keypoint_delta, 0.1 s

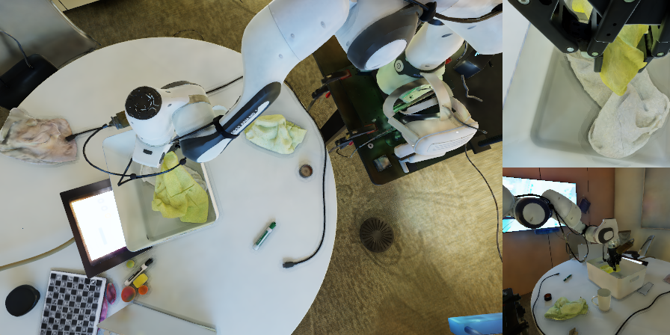R -270 779 195, -19 98 -4, -86 -19 -48, 36. Camera 949, 0 98 19, 100 0 0

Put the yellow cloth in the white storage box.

R494520517465493476528505510
